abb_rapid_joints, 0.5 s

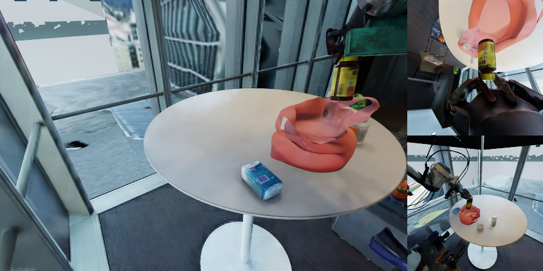R joints 13 -8 -2 -145 -70 137 114, 520 -17 273, 45 -55 -70, 75 66 -2, 39. Camera 266 549 375, 75 -43 -51, -53 -85 -5
MoveAbsJ [13.0,-8.0,-2.5,-144.7,-70.1,137.4,114.0], vmax, fine, tool0;
g_MoveTo 39.0;

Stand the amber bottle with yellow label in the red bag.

MoveAbsJ [14.4,-2.4,0.7,-142.2,-79.4,131.5,127.3], vmax, fine, tool0;
g_MoveTo 0.1;
